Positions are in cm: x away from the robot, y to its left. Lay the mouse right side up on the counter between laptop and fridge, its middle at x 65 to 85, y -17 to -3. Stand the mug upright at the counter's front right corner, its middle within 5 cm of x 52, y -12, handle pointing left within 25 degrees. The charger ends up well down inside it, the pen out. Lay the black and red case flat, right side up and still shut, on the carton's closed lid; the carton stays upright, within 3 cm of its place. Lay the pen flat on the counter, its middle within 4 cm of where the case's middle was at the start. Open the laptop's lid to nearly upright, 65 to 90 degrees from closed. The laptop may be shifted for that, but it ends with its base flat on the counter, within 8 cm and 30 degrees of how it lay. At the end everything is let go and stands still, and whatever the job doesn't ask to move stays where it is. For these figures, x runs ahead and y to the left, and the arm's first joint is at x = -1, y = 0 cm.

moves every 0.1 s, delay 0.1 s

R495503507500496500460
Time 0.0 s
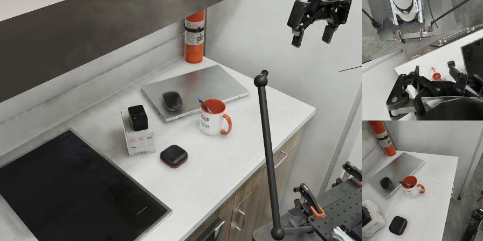C541 R573605434493599493408491462083e647547342

R489505514501492501460
R482515522501489501460
R477524528501488502465
R474530531501488501480
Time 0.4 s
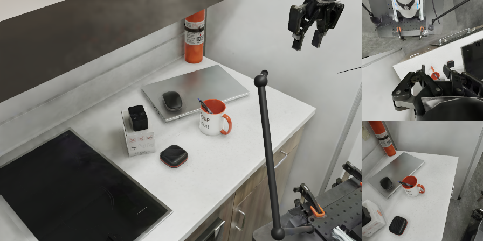C541 R569608438492599494411490456043e645546346

R480525524501491501491
R481526523501491501500
R480526524502490501500
R478528526502489501500
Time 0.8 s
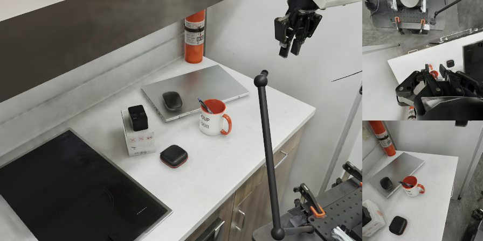C541 R564616445492599493414489450033e641543353

R483523521502491501500
R483525522502491500500
R481526524502490500500
R479529526503489500500
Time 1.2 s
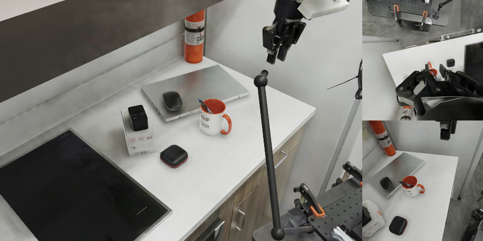C541 R558624451491599494419489443033e636541360

R483523522502491499500
R481524524502491499500
R479525526503490499500
R475527529503489499500
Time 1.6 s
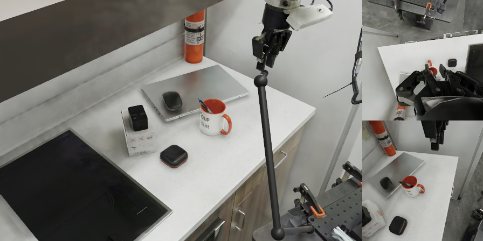C541 R553633457491599494423489437033e632541368

R480522524503491499500
R478524524502491498500
R477525526503490498500
R474528528503489498500
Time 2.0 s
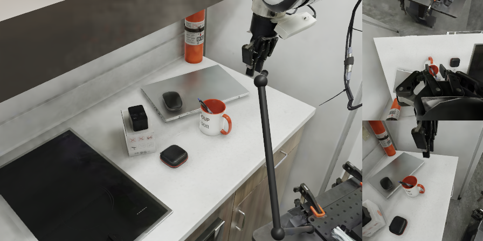C541 R548641463492600495428491431033e626541376

R478522523503491498500
R476525523502491498500
R474526525502490498500
R472528527503488498500
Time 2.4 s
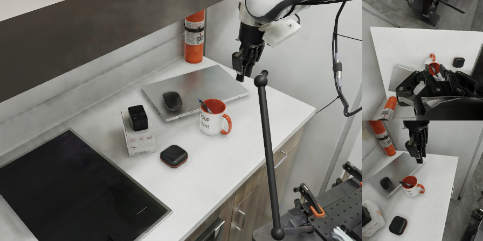C541 R542651469494600496434493425033e619543386

R476523523503490498500
R475525523502490497500
R475525522502490497500
R475524522503490497500
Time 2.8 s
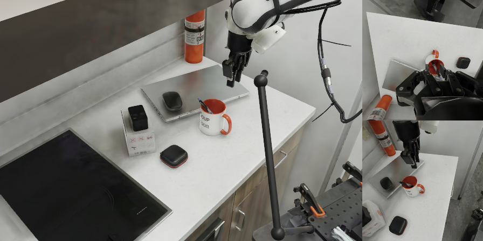C541 R537658474496600497440495420033e613546394

R477522521502490498500
R481521517502492498500
R485517514502493499500
R489514511502494499500
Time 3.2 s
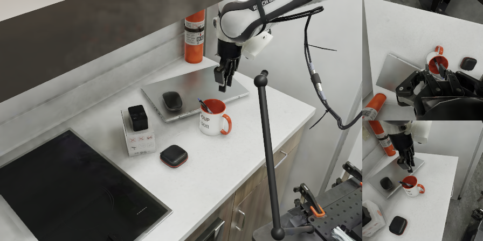C541 R531667479499600498446498416033e607550401

R491510509502494499500
R492508508502495499500
R492506507502495499500
R492506507502495500500
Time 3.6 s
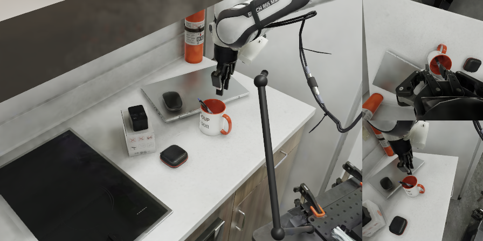C541 R530670481499600498448498415033e605552404

R492507506502495500500
R493506506502496500500
R494503505501496499500
R495501505501497499500
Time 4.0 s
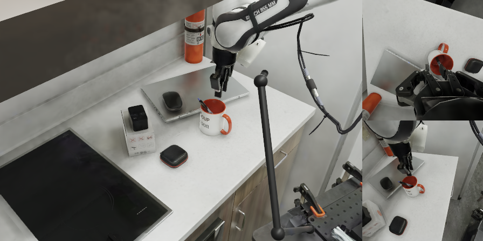C541 R529672481499600499450499414033e604553405

R495499505501497500500
R496498504501497500500
R497498504501497500500
R497498503
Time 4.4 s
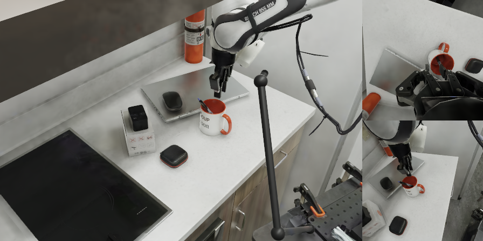C541 R529673482499600499450499413033e604553405

R497498503
R498499502
hold
hold
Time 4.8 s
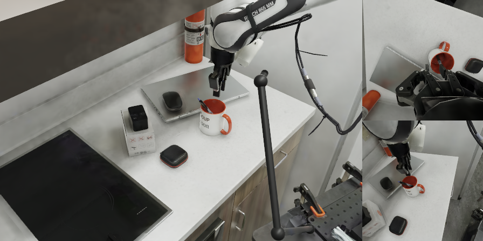C541 R528672482499600500452499412033e603554406

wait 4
R501510500
R500519501
R500521501
R499524501
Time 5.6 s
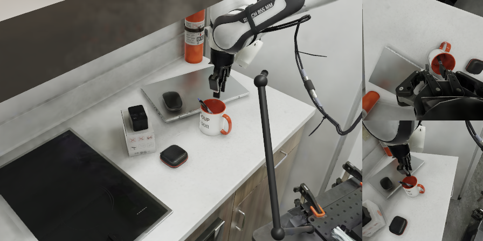C541 R528675482500600499452499412033e603554407

R499522501
R499518501
R499515501
R500509501
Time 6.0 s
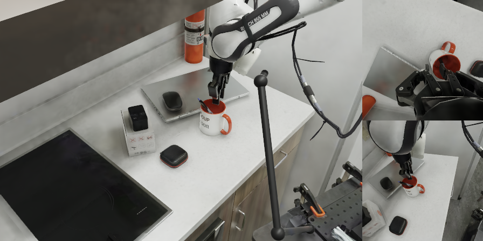C541 R528681483500600499453499412033e601557409

R500507501
R500507501
R500508501
R500510500
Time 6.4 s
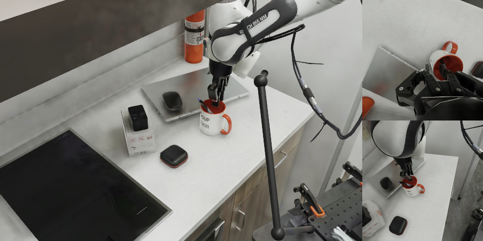C541 R528683483500600499453499412033e600558410

R501510500
R501507500
R501504500
hold
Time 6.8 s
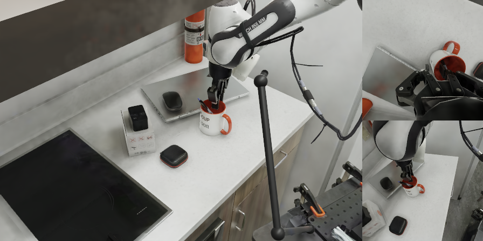C541 R527686483500600499453499412033e599558411

hold
hold
hold
R502501499
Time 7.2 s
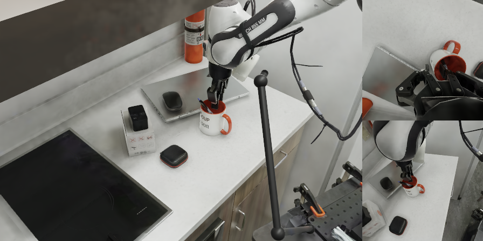C541 R527686483499600499453499412033e599559411

R503501499
R503500499501501499467
R502499499501501499467
R501498500500501499468
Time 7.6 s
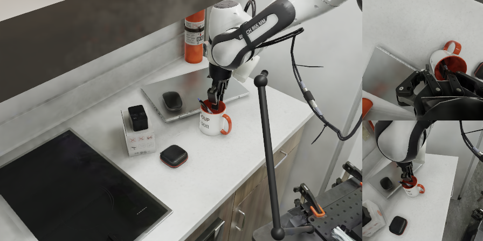C541 R527686483500600500453499412025e599559411

R501498499500501500483
R501498499
R501498499
R500498499
R500498499
R500498499
R500498499
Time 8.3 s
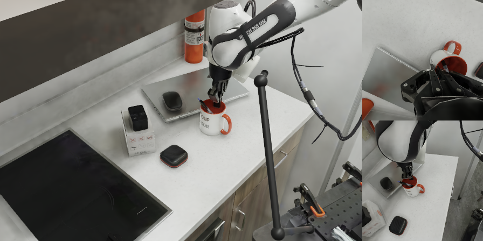C541 R528686483500600500452500412005e599558411

hold
R501488499
R500477499
R506474500500507500496
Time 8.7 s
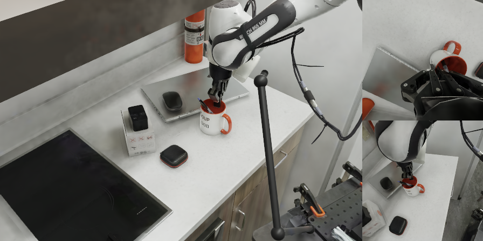C541 R528686483500600500452500412005e600558411

R511474500499514500496
R521480501499521500496
R529486501499524500496
R536491502498526501496
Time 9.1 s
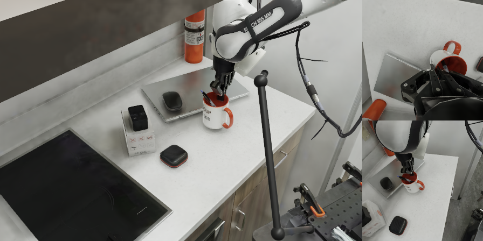C541 R533680485501600502437502422005e603555408

R539493502498526502496
R540494503499527502496
R540493504499527503496
R540493504500527503496
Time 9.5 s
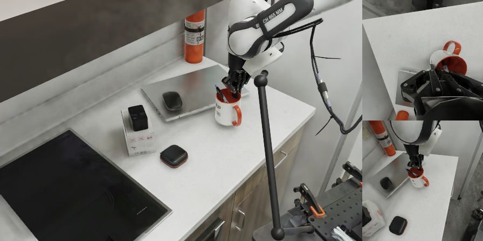C541 R545680487503600500421502439005e606552405

R541493505500527503496
R541494506500527503496
R541494507500527503496
R541494507500527504496
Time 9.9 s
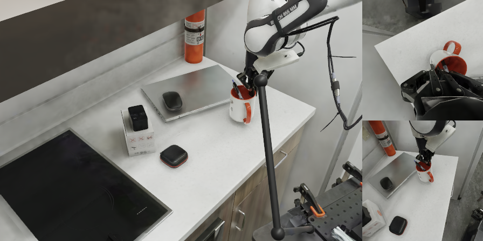C541 R560679489503600500407503464005e611550403

R541494508501527504496
R540494508501527503496
R540494508501527503496
R539495508501527503496
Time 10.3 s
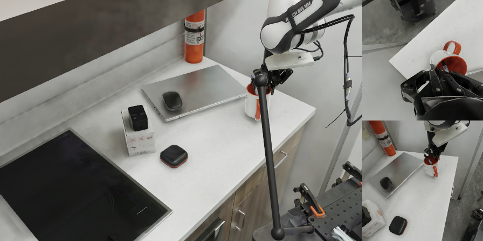C541 R574679491503600500400503492005e615548402

R539495509501527503496
R538495509501527503496
R538495509501527503496
R536496510501527503496
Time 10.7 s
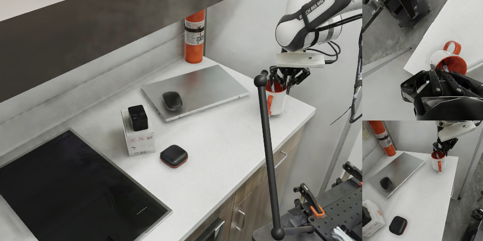C541 R589680493503600499402503520005e619547401

R533496510502526503496
R521495508502519503496
R517496507502518503496
R513496506502517503496
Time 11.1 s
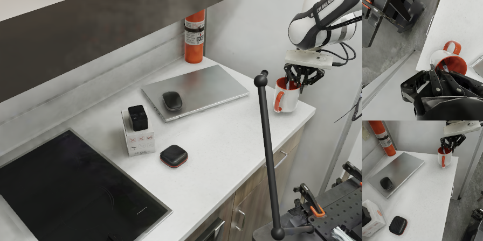C541 R600681494503600499410503543005e621547401

R509496506502514503496
R506499506501512503496
R504502506501512503496
R500501506501509503496
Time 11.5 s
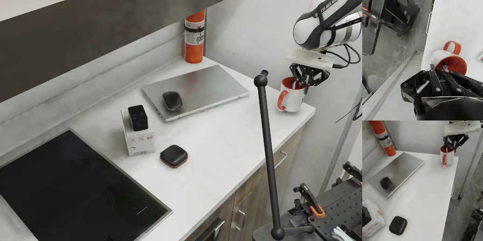C541 R605682494503600499418503557005e622546401

R498504507502505503496
R497505508502503503496
R497508508502502502496
R497509508
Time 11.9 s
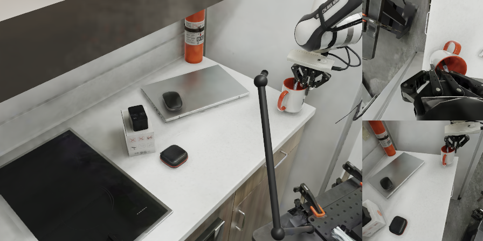C541 R605683494502600499420502560005e622546401

R497511509
R496510509
R496508510
R495505510
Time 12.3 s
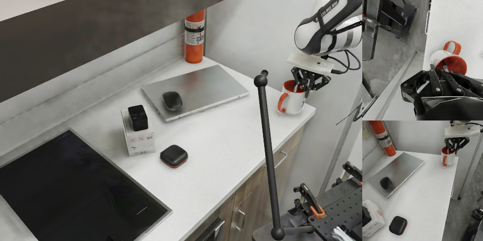C541 R605685494502600500421502561005e622547402

R495502510
R495501510
R495500510
R495500510
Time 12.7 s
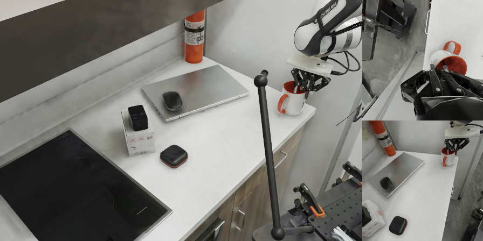C541 R605686494502600500421501561005e621547403

R495501509
R496501508
R497501506
R499501504
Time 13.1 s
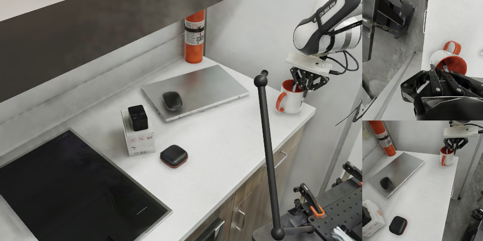C541 R605686495501600501422500562005e621548403

hold
hold
hold
R500499498
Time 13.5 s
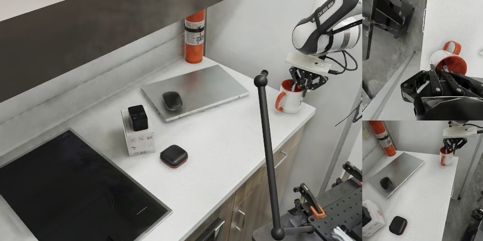C541 R604686497500600501421500561005e621548404

R499499498
R500499498
R500499498
R500499498
R500499498
R500499498
R500498498499500500529
R500498498499500500529
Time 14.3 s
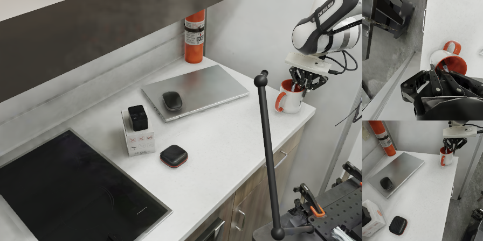C541 R604686497500600501421500561005e621548404

R500498498499500500529
R500498497499500500517
R501485497499499500505
R501472497
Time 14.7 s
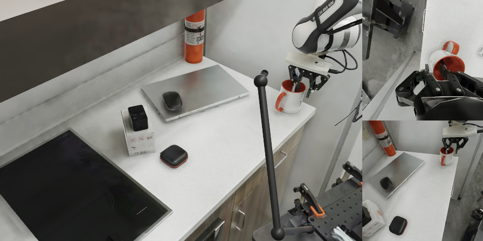C541 R604685497500600501421500561034e621548404

R500462499503498498500
R500456500508497497500
R499464501514495493500
R497475498518494490500
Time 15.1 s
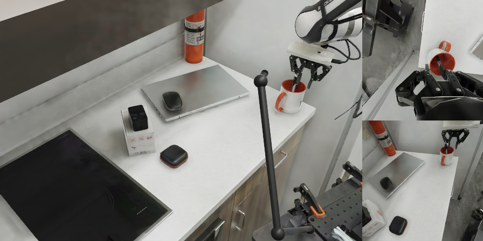C541 R603675498500600504419498559033e624545398

R496489495514496492500
R495499493509498496500
R498503495504499498500
R501504500503500498500
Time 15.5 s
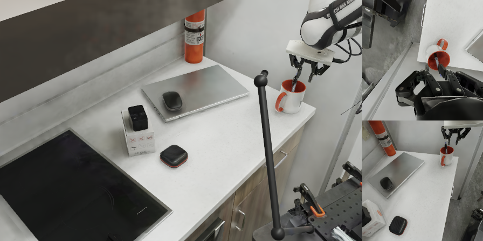C541 R602669497506599515416496555033e627543391

R502503501503500498500
R502503501503500498500
R501503500
R501503500
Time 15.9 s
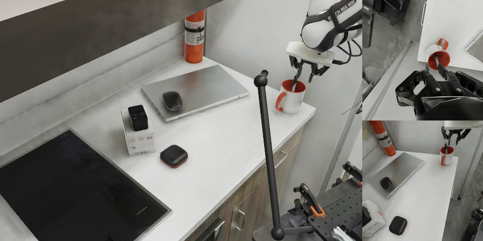C541 R602670497507598517416496555033e627543391

hold
hold
hold
hold
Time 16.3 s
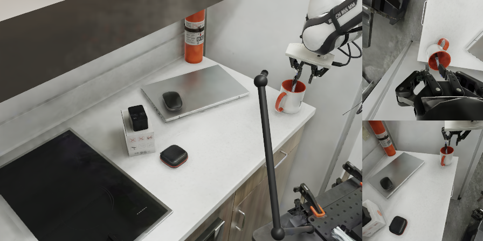C541 R602670497507598518416496555033e627543391

hold
Re500500501
R501500501501500498500e499500501
R502501501502500496500e499500501
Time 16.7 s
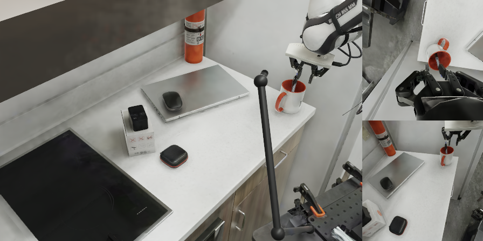C541 R603670497508598518416496555033e627543391

R503502502503500494500e498501502
R503503502504499493500e498501503
R503505502505499491500e497501504
R503506503506498490500e497501505
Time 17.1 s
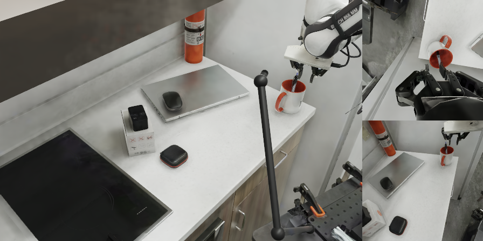C541 R604670498514596522416500554033e627543391

R502506504507497490500e497502506
R499506505508497490500e497502507
R497507506509496491500e497502508
R496506507510496492500e498502509
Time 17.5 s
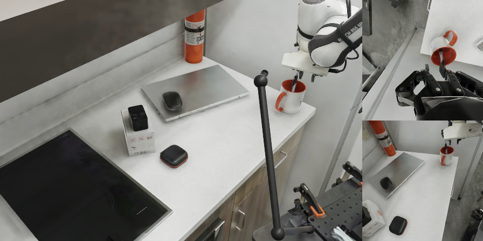C541 R605670499524592531415505552033e626543391

R495506509510495493500e500503510
R495505509511495494500e502502510
R493503510511494495500e504502510
R491502509511494497500e506502510
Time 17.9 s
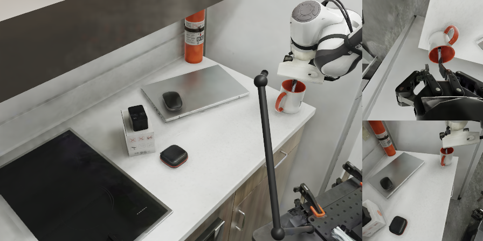C541 R603670501530584544412506548033e625543391

R490501509510494499500e507502509
R490500508509494500500e509502509
R490500507507495501500e509501508
R491499506506495501500e510501508
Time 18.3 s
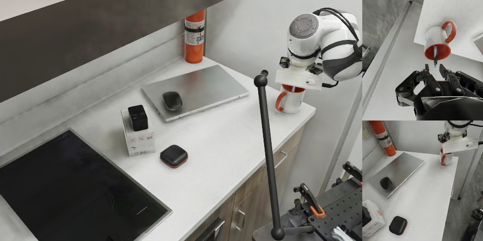C541 R600669504529577556409504542033e625543392

R491499506505496502500e510501507
R493499505503498502500e509501507
R495500504e508501506
R496500504
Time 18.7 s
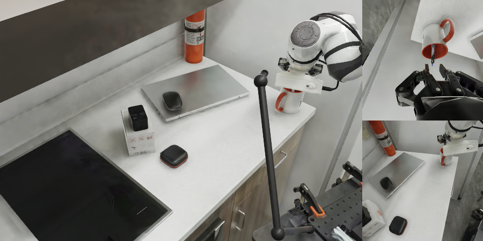C541 R599669504527574562408502538033e626543392

R496499504
R496499504
R496499504
R497499504
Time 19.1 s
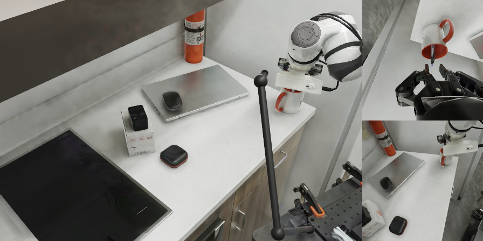C541 R598669504526574562408501538033e627543393

R498499505
R499499504
R500499503
hold
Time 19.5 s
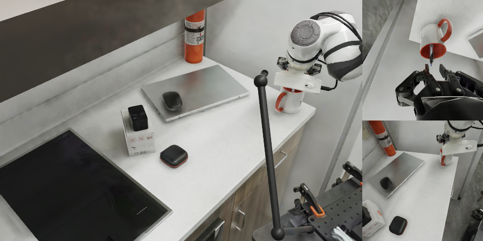C541 R598669505526574562408500539033e628543393

hold
hold
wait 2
R503507506
R506513511
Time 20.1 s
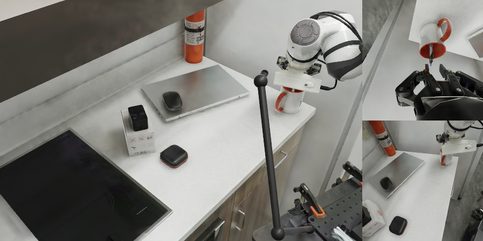C541 R598668506526574562408500539033e629544395

R505515511500501501500
R502519511498502503500
R501520511498502503500
R501518511498502503500
